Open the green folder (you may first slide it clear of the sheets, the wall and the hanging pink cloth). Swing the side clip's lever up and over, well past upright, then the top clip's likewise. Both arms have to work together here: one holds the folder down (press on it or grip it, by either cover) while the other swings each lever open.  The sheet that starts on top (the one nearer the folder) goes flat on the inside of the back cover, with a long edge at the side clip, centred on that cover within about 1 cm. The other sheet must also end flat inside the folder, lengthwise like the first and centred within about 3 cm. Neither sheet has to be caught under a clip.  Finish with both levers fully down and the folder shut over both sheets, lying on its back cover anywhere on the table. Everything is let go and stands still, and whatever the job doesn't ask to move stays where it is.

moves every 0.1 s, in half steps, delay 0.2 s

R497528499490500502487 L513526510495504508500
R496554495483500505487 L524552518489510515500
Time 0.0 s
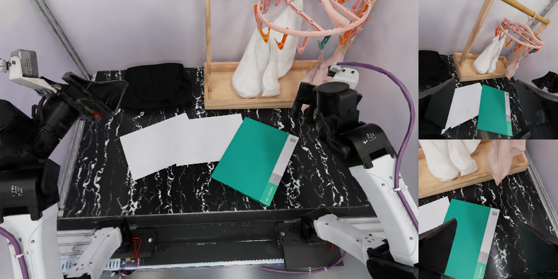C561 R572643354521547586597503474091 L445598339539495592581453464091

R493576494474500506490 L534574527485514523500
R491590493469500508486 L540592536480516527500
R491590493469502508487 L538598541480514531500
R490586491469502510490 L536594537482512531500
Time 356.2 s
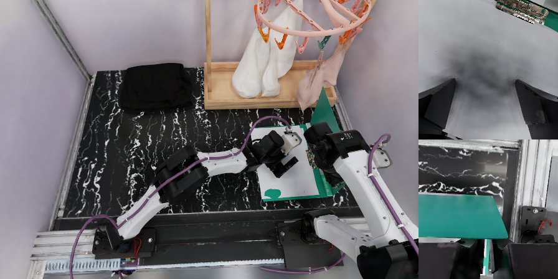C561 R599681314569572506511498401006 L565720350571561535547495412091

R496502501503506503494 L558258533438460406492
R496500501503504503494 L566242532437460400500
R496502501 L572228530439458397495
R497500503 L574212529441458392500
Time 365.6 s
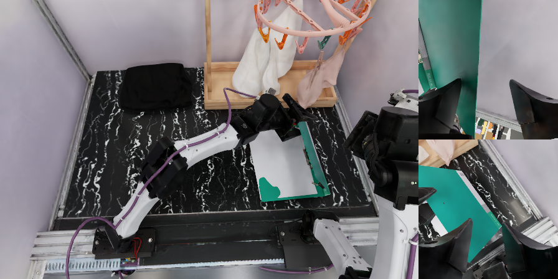C561 R598642327542558570585501448045 L575671357588532535530405513074

L443538479493506522500
L439536481493506522500
L437534482496506519500
L445524481498506516500
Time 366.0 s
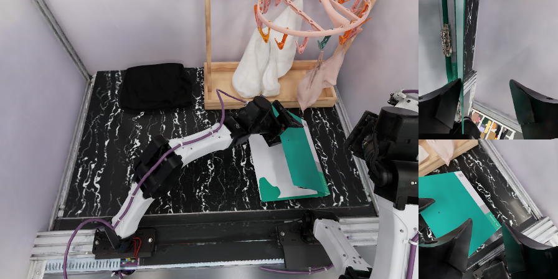C561 R598642327542558570585501448045 L567681356583545532542411518074

L444534483497506514500
L449532485498506511500
L457524484499506509500
L463522487499506509500
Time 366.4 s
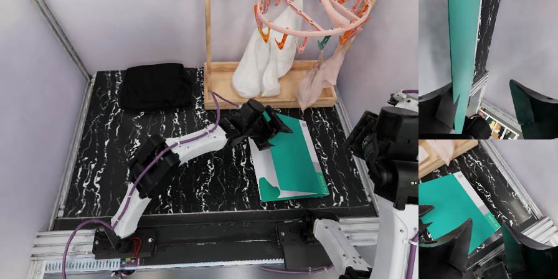C561 R598642327542558570585501448045 L560690355579554530550416521074

L470512488500506506500
L472512487500506506500
L472516487498504507500
L474512489500504506500
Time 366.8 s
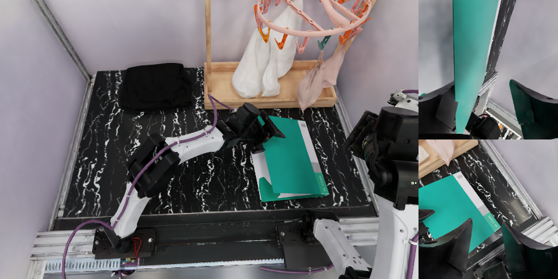C561 R598642327542558570585501448045 L556696355576559529554419523074

L478508487500504504500
L478508487500504504500
L480508488
L481508490500504504500
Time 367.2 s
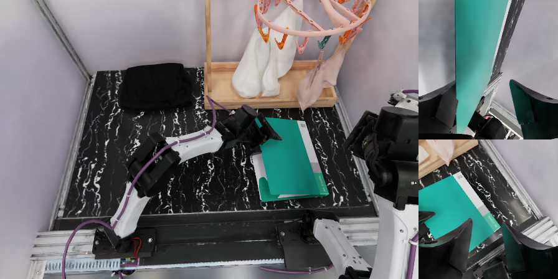C561 R598642327542558570585501448045 L554700354574561528557421523074

L481508490
L484504491
L484504491
L486500492
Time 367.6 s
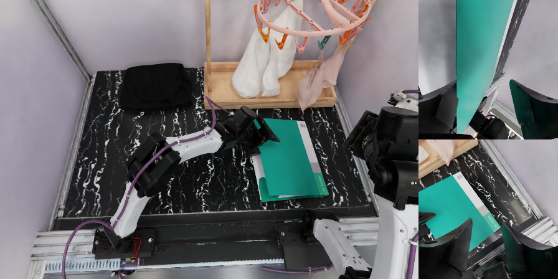C561 R598642327542558570585501448045 L553702354573563527558422524074

L488498492
L488496492
L488498492
L491494493
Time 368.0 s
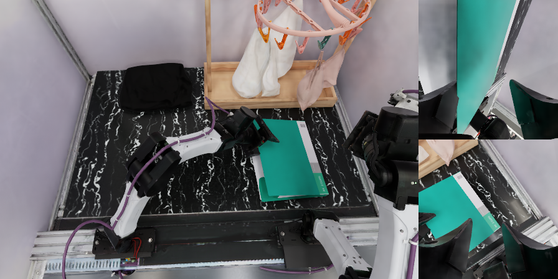C561 R598642327542558570585501448045 L552703354573563527559423524074

L496484495
L503476497
L504478499
L504486499
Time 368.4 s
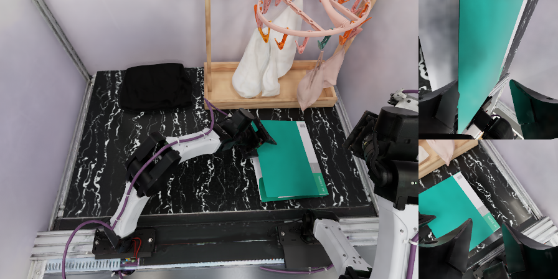C561 R598642327542558570585501448045 L550705353572565526560424524074

hold
L502506499
L502506499
L502506499
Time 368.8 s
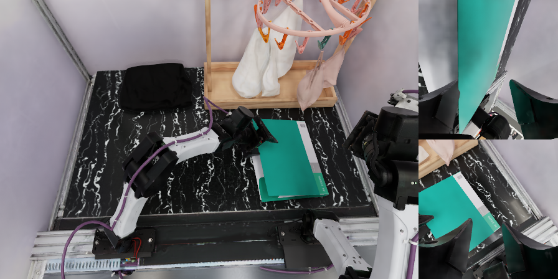C561 R598642327542558570585501448045 L550701353573563526559422522074

L501506502
L501506502
L501506502
L502506499
L500506500
L501506502
L496524506499500503500
L490544508498500505500
L487560505497500508500
L483580505495500510500
L481590501495500510500
L481588501495500508500
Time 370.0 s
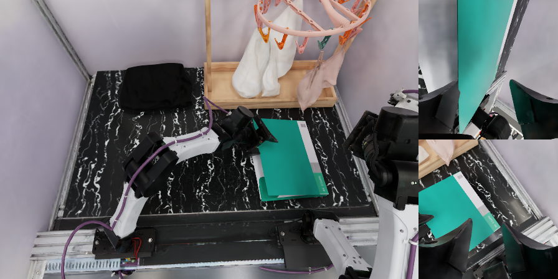C561 R598642327542558570585501448045 L550702354574562527558422522074

L478566500496500506500
L477548501
L471532498
L467526498
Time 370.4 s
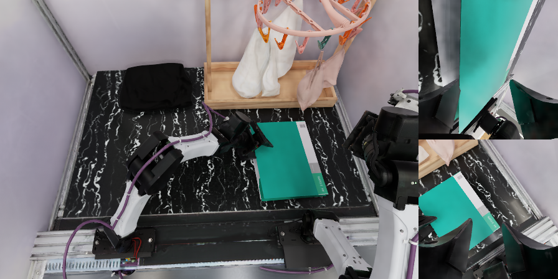C561 R598642327542558570585501448045 L548711353572565526560424523074

L464516497
L465504499
L474490499
L473472498
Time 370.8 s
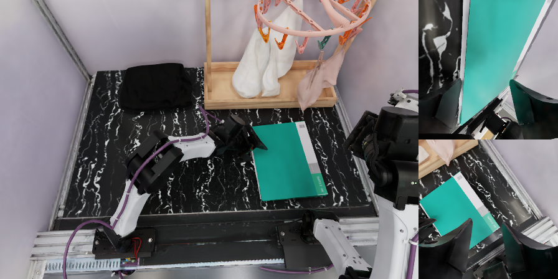C561 R598642327542558570585501448045 L543716353570567525562425525074

L469464497
L473470496
L480476497
L488488496
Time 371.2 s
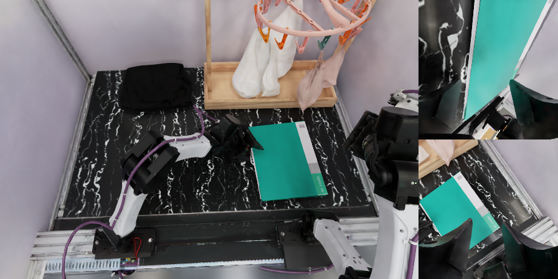C561 R598642327542558570585501448045 L540715353571566525561425525074

L491498493
L493500492
L493498494
L493498494
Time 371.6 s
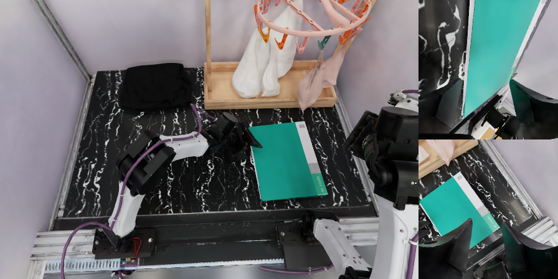C561 R598642327542558570585501448045 L539713354571565526561424524074

L494496496
L494498496
L497500497
L497506497
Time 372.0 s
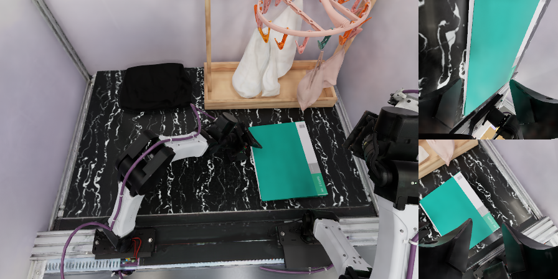C561 R598642327542558570585501448045 L538712353572565526561424523074

L497508497
L497506499
L498504501
L498504501
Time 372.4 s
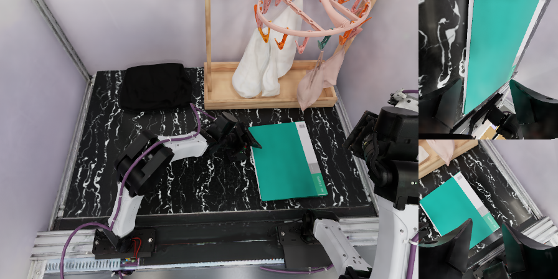C561 R598642327542558570585501448045 L538712353571565525561424523074

hold
hold
R501500502500500500509 L490476495503500501500
R501500502500500500509 L477448490
R501500502500500500507 L469428486505502502500
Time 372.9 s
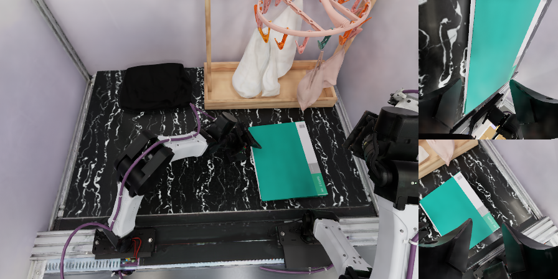C561 R598642327542558570585501448046 L538712353571566525561425524074

R500500500500500500510 L464406486513504499504
R499500503500500500510 L461406483517506500500
R498500501500500500507 L461428477517508504500
R498500501500500500510 L456440470516510509505
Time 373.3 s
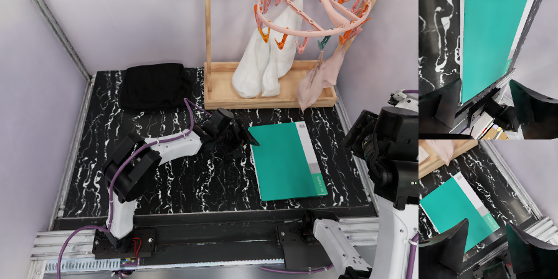C561 R598642327542558570585501447059 L533701351571565527561424521075

R501500502500500500510 L455444468519510510505
R500500500500500500507 L454452471519510510500
R500500500500500500510 L452444471523510508506
R500500500500500500510 L455444477523510510505
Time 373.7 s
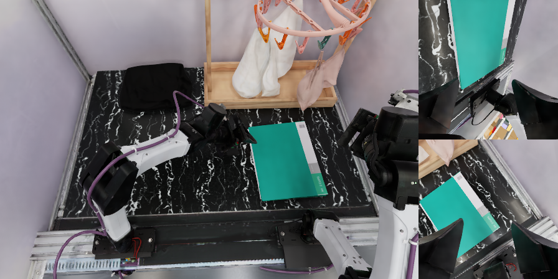C561 R598642327542558570585501447072 L528689347573562529562422511081

R500500500500500500508 L457450478523508510500
L469470486516504509500
R500500500500500500509 L472480489514504509505
R500500500500500500509 L476492492510502509505
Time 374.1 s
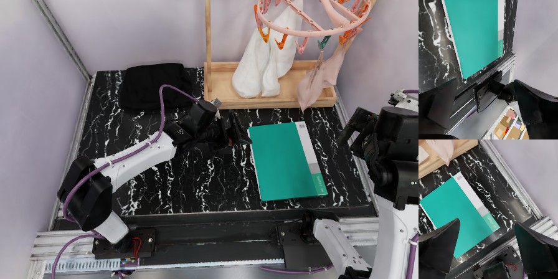C561 R598642327542558570585501447081 L522677342574559532563422498086

R500500500500500500507 L476494492508502510500
L478490493509502507500
L481486496509502507500
L487490499508500505500
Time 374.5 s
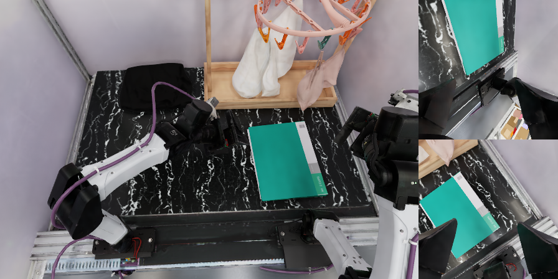C561 R598642327542558570585501447090 L518674340574559533564424492091

L487492501507500506500
L488492502507500506500
L490490502508500505500
L491488504508498503500
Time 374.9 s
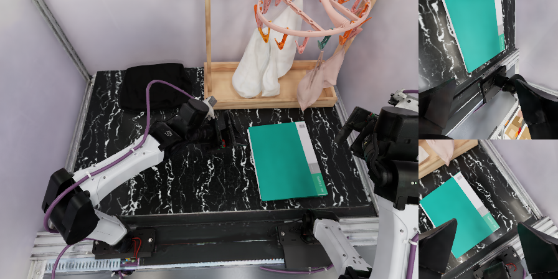C561 R598642327542558570585501447090 L516671338574559533565425489091

L496490506507498502500
L499494509
L502498510
L502502510
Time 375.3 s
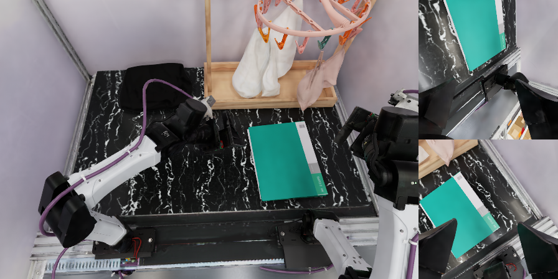C561 R598642327542558570585501447090 L515670338573559534566426487091

L502502510
L502500510
L503500507
L502500506
